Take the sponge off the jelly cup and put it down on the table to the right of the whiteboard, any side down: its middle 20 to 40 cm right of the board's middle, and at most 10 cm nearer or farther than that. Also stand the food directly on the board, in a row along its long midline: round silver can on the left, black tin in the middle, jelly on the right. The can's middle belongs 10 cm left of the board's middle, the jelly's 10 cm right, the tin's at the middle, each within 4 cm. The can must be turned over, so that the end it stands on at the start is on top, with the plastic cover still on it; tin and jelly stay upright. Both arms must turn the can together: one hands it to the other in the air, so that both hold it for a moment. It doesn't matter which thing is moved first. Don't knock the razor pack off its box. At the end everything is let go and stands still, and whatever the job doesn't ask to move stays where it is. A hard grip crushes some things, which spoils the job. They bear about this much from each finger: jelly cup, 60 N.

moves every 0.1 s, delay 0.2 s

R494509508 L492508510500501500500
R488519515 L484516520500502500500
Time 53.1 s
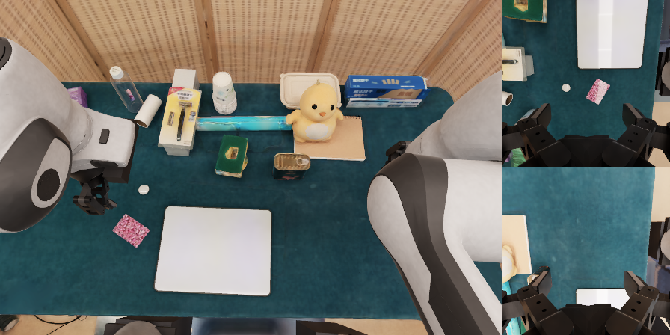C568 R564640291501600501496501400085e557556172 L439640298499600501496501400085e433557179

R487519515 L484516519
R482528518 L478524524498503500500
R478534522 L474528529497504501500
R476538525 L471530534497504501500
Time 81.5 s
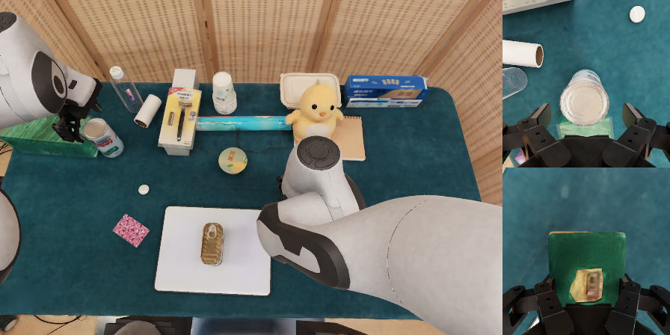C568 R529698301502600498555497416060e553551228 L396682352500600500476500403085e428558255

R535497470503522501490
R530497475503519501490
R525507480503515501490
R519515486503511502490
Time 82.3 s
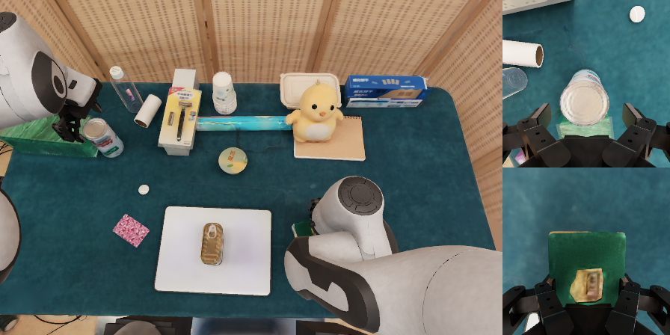C568 R545702285501600500526500404060e556549219 L396682352500600500476500403085e428558255

R502525504
R502523505
R502519506
R502516508
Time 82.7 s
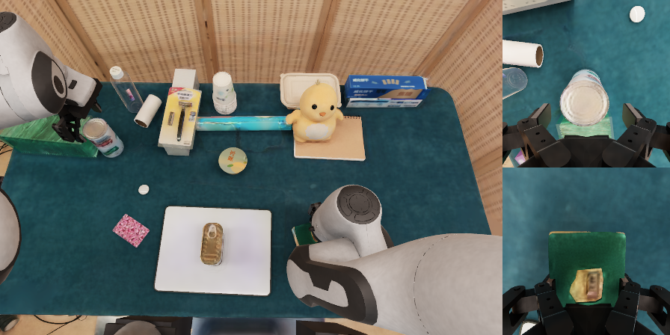C568 R545707284501600501525500403060e556550225 L396682352500600500476500403085e428558255

R503515510
R503514511
R502514511
R501512511
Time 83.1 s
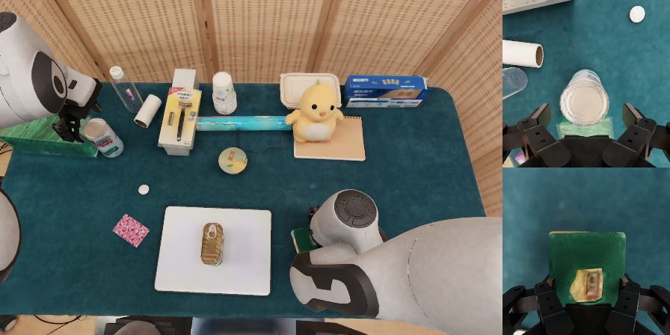C568 R546711283501600500525500403060e556551231 L396682352500600500476500403085e428558255

R499509511
R498507510
R498505510
R498504510
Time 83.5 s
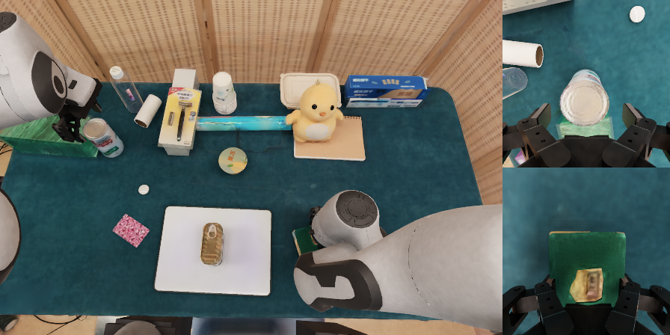C568 R547713283501600500524500403060e557552234 L396682352500600500476500403085e428558255

R498504510
R498504509
R499504506
R499503503
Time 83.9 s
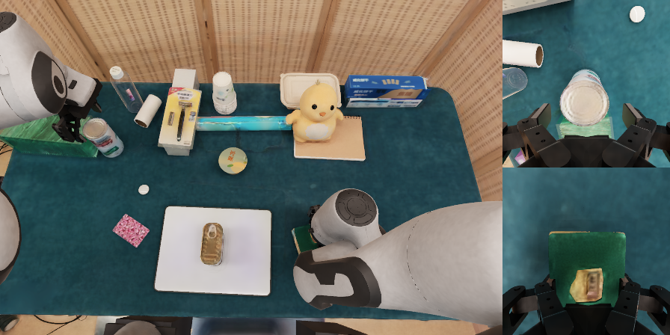C568 R546713284501600500524500403060e557553235 L396682352500600500476500403085e428558255

hold
hold
hold
R501498499
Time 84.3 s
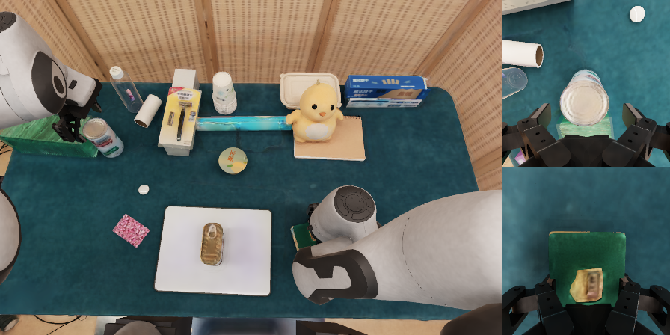C568 R546715286500600500524500403060e557554238 L396682352500600500476500403085e428558255

R501498499
R501498499
R500498499
R500498499
R500498499
R501498499
R501498499500501500526
R501498499500501500526
R501498499500500500526
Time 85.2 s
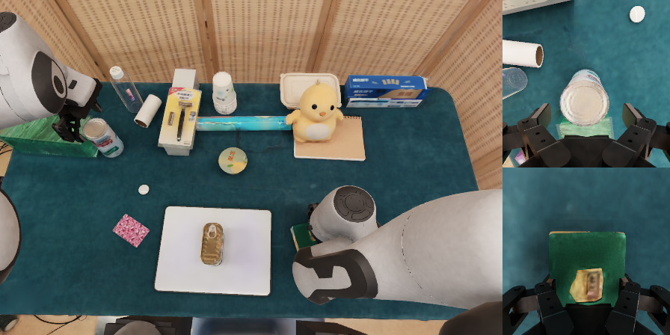C568 R546715286500600500524500403060e557554238 L396682352500600500476500403085e428558255

R501498499500500500519
R501498499500500500507
R501498499
R501498499
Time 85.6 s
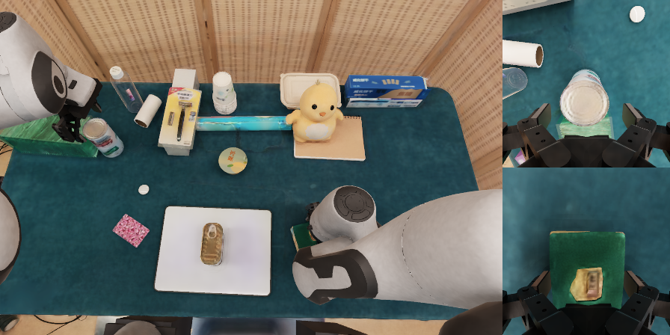C568 R546715286500600500524500403085e557554238 L396682352500600500476500403085e428558255

R501498499
R501498499
R501498498
R501499498
R501500498
R501484498
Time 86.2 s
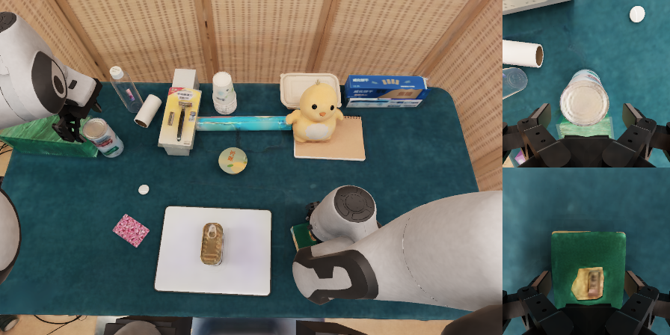C568 R546714286500600501524500403085e557553238 L396682352500600500476500403085e428558255

R501467499
R494453506500503500500
R489445512502506499500
R480455519502513499500
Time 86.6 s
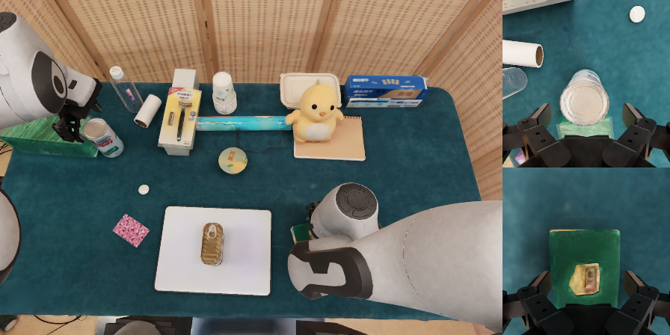C568 R545711285499600498522498403085e556552232 L396682352500600500476500403085e428558255

R472470525502519499500
R464486531501524500500
R458498535500526501500
R456504539499526502500
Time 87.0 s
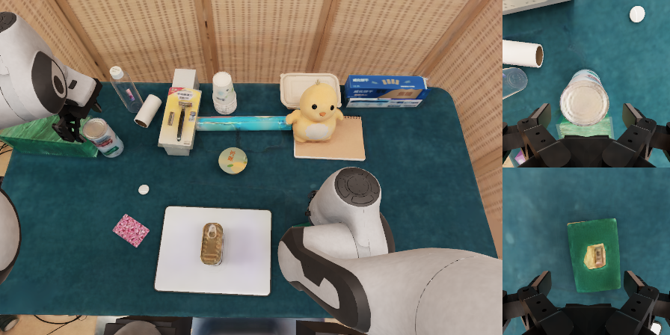C568 R541697289501600501509501400085e553549216 L396682352500600500476500403085e428558255

R456509541498526502500
R456513543497526502500
R455515544496526502500
R454516544496526502500
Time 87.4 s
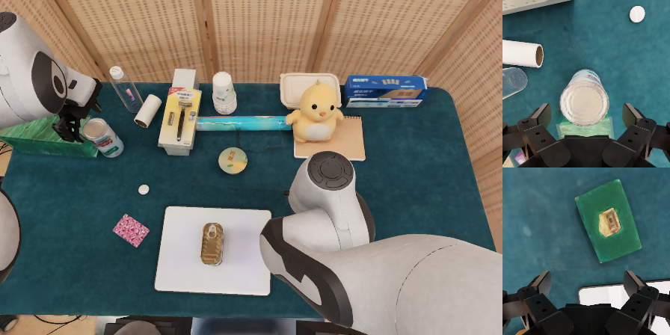C568 R530694297501600504482504402085e552549218 L396682352500600500476500403085e428558255

R453515544496526502500
R452515543497526502500
R451515542497526501500
R452515542498526501500
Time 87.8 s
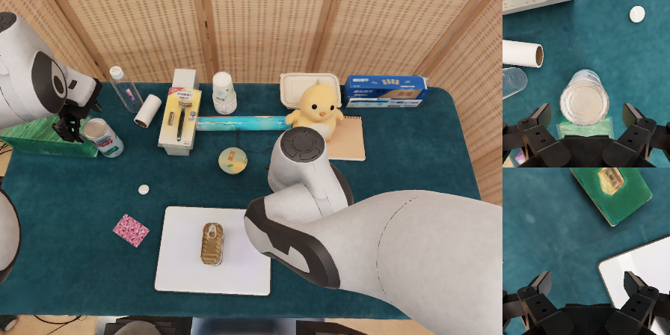C568 R520694307501600502455502410085e552551229 L396682352500600500476500403085e428558255

R456516541498525500500
R468517534498518500500
R473518531498516499500
R477518529498515499500
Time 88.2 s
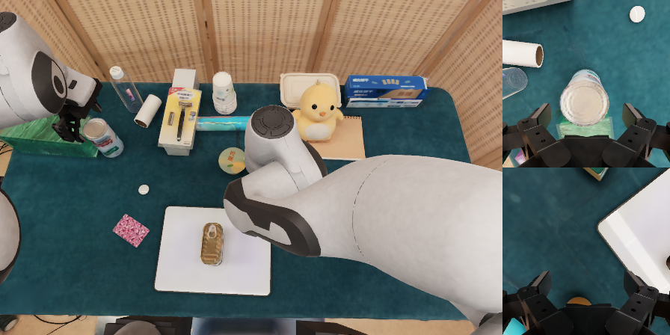C568 R507693316499600502434501425085e550554238 L396682352500600500476500403085e428558255

R478517527498514498500
R479517525499512498500
R483517521499508498500
R486517519499507498500
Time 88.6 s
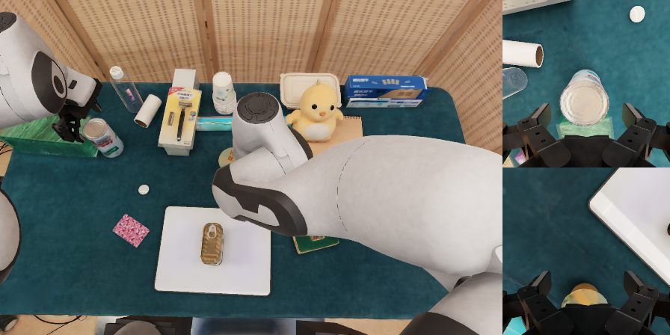C568 R501693321499600501423499436085e549557243 L396682352500600500476500403085e428558255

R488518518499506498500
R489517518499506498500
R489517518499506498500
R488517517499506498500
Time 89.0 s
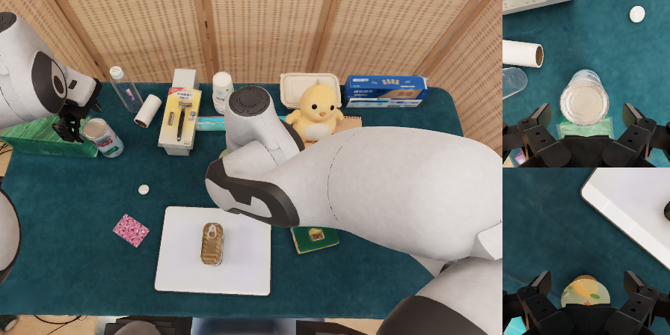C568 R498693324498600500419499442085e548558246 L396682352500600500476500403085e428558255

R488517517500505498500
R490518515500504498500
R492518513500502497500
R494518512499501497500
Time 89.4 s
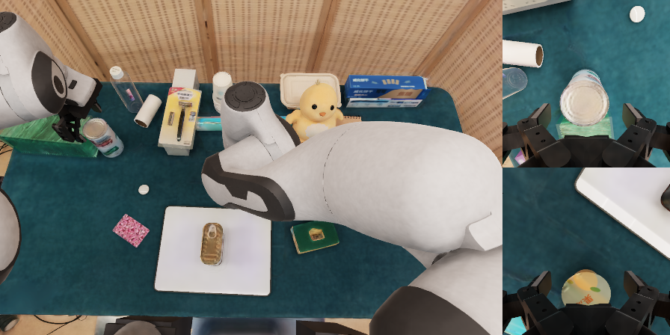C568 R496693326498600500416498446085e547559247 L396682352500600500476500403085e428558255

R496518511
R496517511
R496517511
R496517509
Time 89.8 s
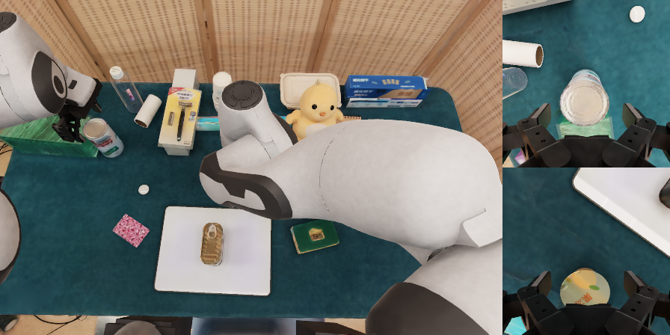C568 R495694327498600500415499447085e546560249 L396682352500600500476500403085e428558255

R496515505
R498512502
R500506500
hold
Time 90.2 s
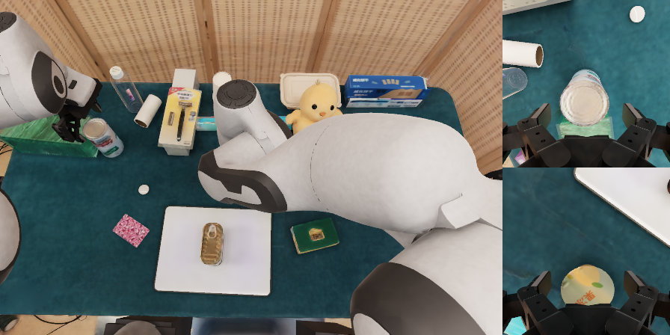C568 R494697329500600500415500447085e545562252 L396682352500600500476500403085e428558255

R502496499
R501495498
R502495498
R502495497
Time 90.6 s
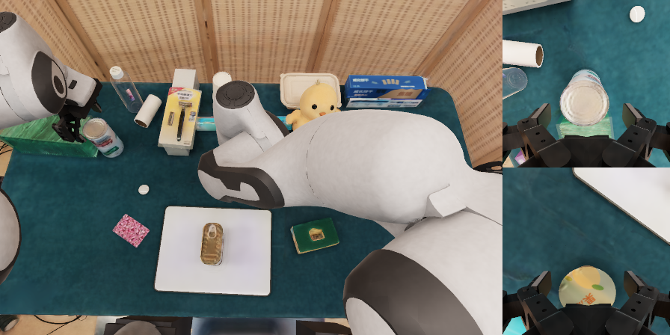C568 R494699330500600499415500448085e544563254 L396682352500600500476500403085e428558255

R502495497
R502495497
R502496497
R502497497
R501499496
R501501496
R501501496
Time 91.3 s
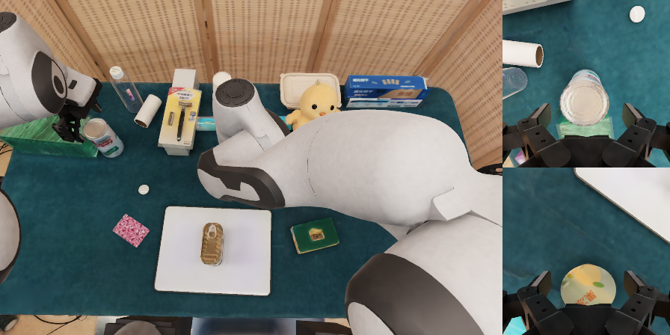C568 R494698330501600500415500448085e545563253 L396682352500600500476500403085e428558255

R500501497
hold
hold
hold
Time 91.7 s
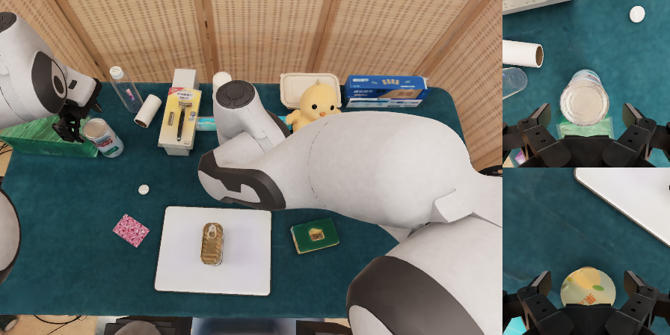C568 R494698329501600499415500447085e545562253 L396682352500600500476500403085e428558255

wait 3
R499515501 L499506504
R499528501 L498512507
R499529501 L497512507
R497533508 L498519507
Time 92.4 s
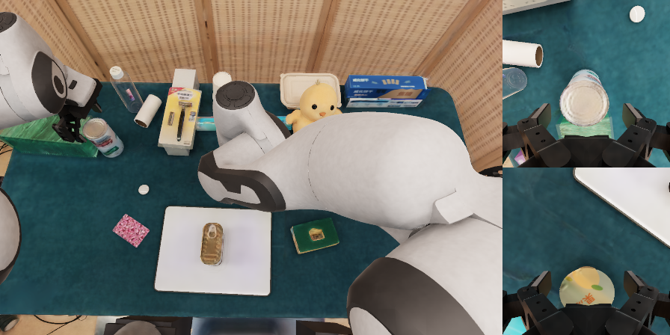C568 R494698329501600500415500447085e545563253 L396682352500600499476500403085e428559255

R494532513 L498524507
R492529518 L499526506
R491525519 L500522505
R489519522 L501519505
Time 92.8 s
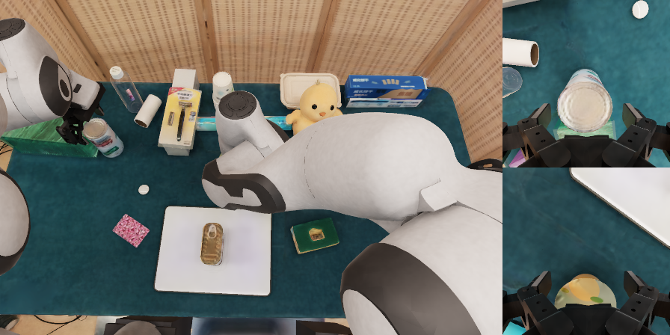C568 R494704328500600500415500447085e544565255 L396687352500600498476498403085e427561259

R489515523 L502514505
R489512523 L503511505503500498500
R490511522 L504510505503500498500
R492511520 L504510504503500498500
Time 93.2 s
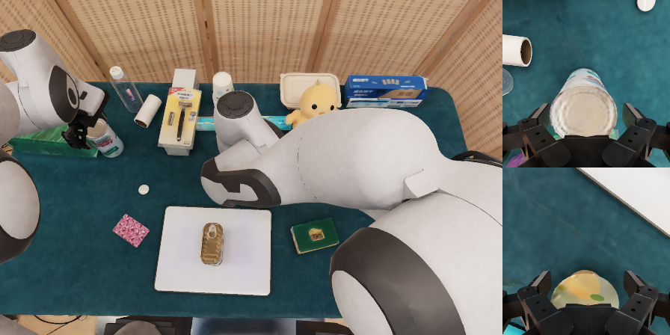C568 R492707330499600500415499447085e543567258 L395693352499600497476497403085e427563262

R493512519 L504510504503500498500
R493512518 L505511503503500498500
R494512516 L505508503503501498500
R495512513 L506505503503501497500
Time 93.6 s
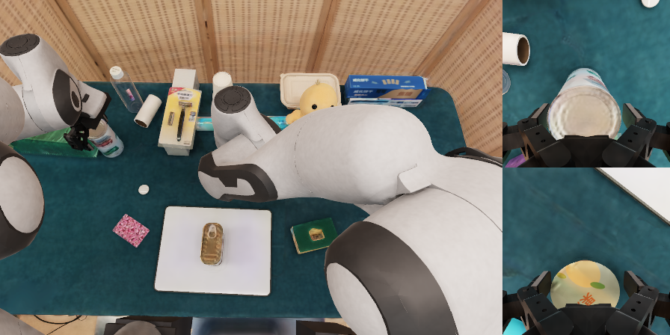C568 R490706334499600501415499448085e542568260 L394696352498600498476497403085e427564263

R496512511 L506503502503501497500
R497512510 L505501502503501497500
R497512509 L505501502503501497500
R497512509 L505501502503501497500
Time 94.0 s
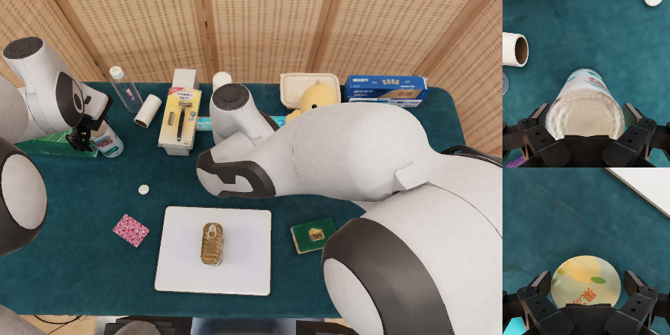C568 R490706335498600501415499448085e542569261 L395697352498600498476497403085e427565264

R497510509 L503501501
R497507509 L502501499
R498503507 L500501498
R500499504 L500500498
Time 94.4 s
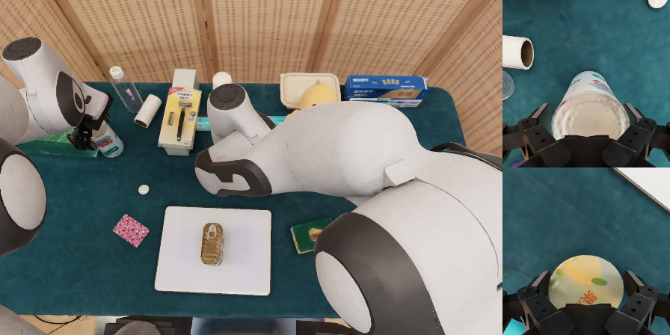C568 R489709336500600499415500447085e541571262 L396698353500600500475500403085e427565264

R501496501
R501496499 L501498499
R501496498 L501498500
R501497497 L501498499
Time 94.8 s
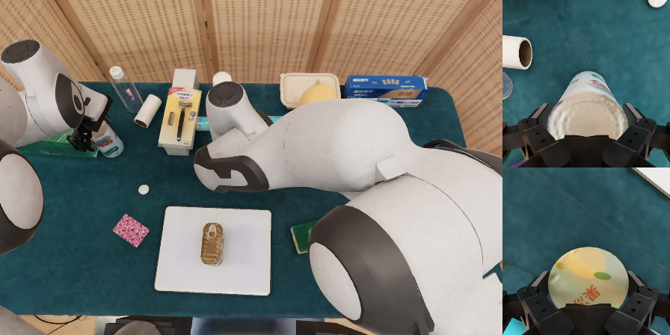C568 R489710338501600499415500448085e540573264 L396698353500600500475500403085e426565264

R501497497 L501498499
R501497497 L501498499
R501497497 L500498499
R501497497 L500498499
R501497497 L501498499
R501497497 L502494498
R502498497 L504490497
R502499496 L504490497
R501499497 L504492496
R501500498500500500460 L503496496498499501460
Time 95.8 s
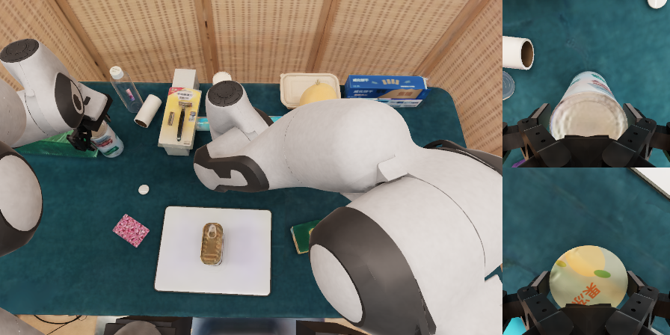C568 R489709338501600500415500447085e540573264 L396697353501600501475501403085e426564264

R500500499500500501460 L503499496498499501460
R500500500501500501460 L502500497498499501460
R499502500500500501460 L502500497498499501460
R499501501500501501460 L501500498498499501460
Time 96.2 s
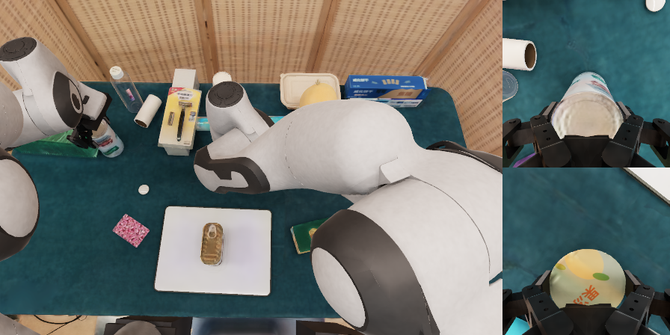C568 R489709337501600499415501447079e540572263 L396695353501600502475502403065e427563262

R499501501500501501460 L501500498498499501460
L501500498498499501460
hold
hold
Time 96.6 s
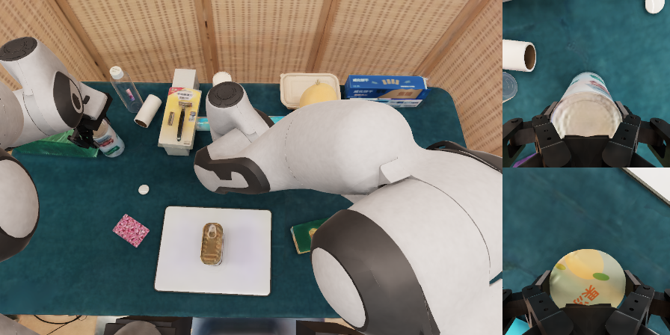C568 R489709337501600499415501448079e540572263 L397695353501600501475501403063e427563262

L498500499
L497500499
R499484501 L497488499
R499467501 L497476500
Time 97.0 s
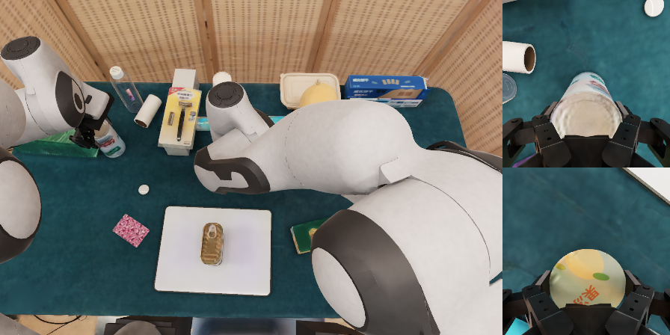C568 R489709337501600500415500448079e540572263 L398695352500600500476500403063e427563262

R507456486500497501490 L497466501
R515448470500493500490 L497457506
R522458455499490499490 L498463508503500500490
R527471446498489499490 L498473509503500500490
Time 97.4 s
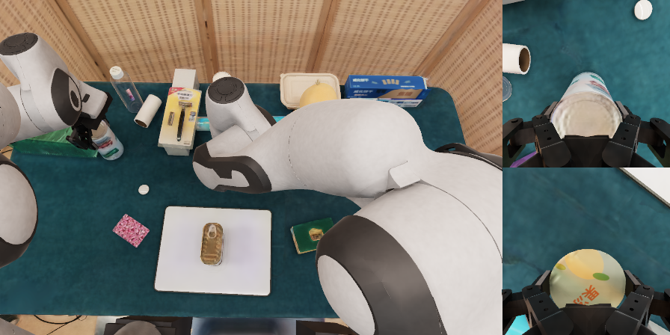C568 R489704337500600501415500448079e542569260 L397692350500600497476497403063e427562260

R529483443498489499490 L498484508503500500490
R522491457499492500490 L498492508
R519494461500492500490 L498494508
R517494461500491501490 L498494508
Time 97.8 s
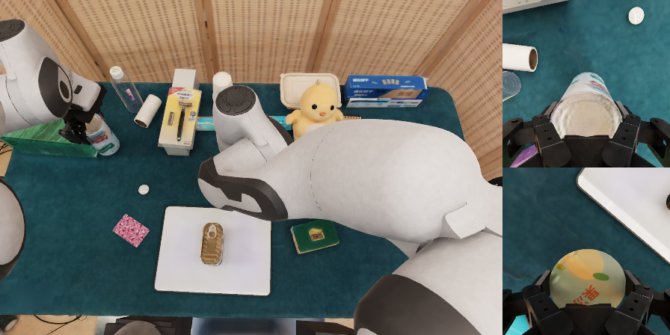C568 R495696324501600500420501440079e545560249 L397686350501600498476498403063e428559256

R517493458500490501490 L498494508
R514491467500492501490 L498495507
R513489464500492501490 L498496506
R511489462501491501490 L499498503
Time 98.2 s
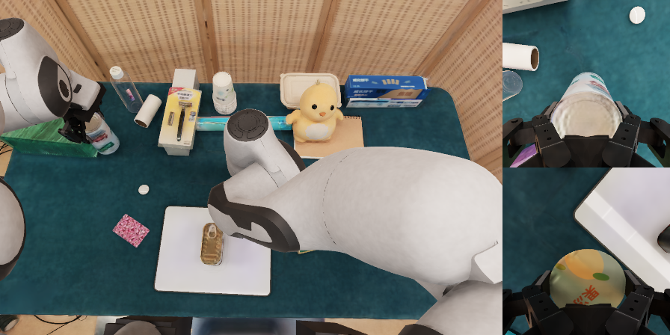C568 R500697314501600499424500435079e547556242 L397685351501600498476498403063e428559256

R510489457501489501490
R509490466501491500490
R506490464501491500490
R502490462501490500490
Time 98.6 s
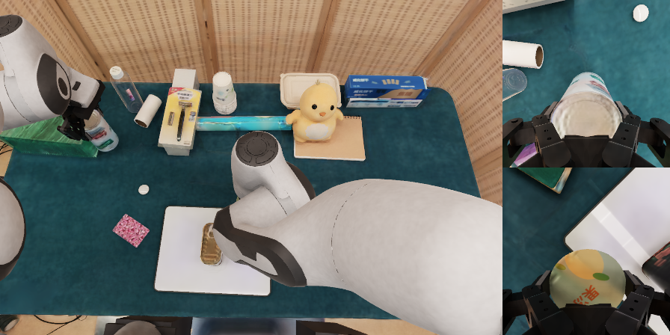C568 R503697301500600499429499429079e548553233 L397684353500600500476500403063e428559256

R498490457501488501490
R497490465502490501490
R495494464502490501490
R494497465502490501490
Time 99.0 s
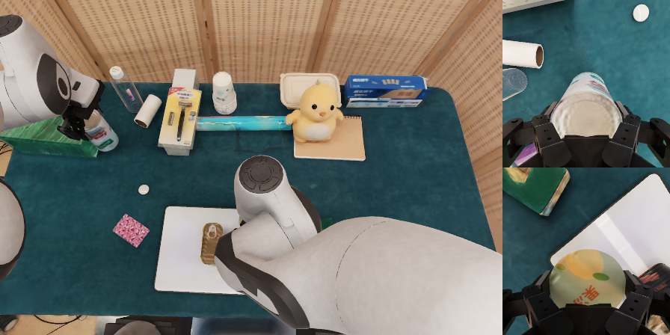C568 R505697291501600498434499425079e548551226 L397684353500600500476500403063e428559256

R493500466502490501490
R493506476501493501490
R494510487501495501490
R495512496501497501490
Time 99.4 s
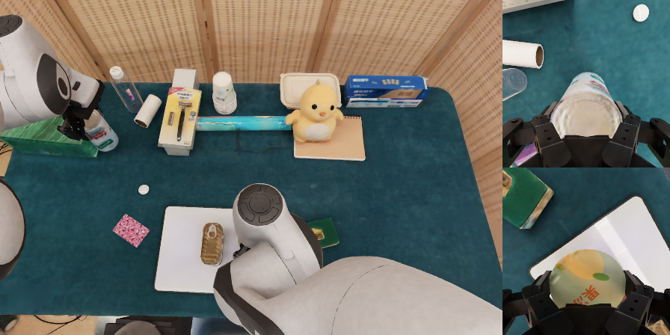C568 R505699279501600499441500419079e548549219 L397684353500600500476500403063e428559256

R494513500
R492514502
R492515503
R492515504
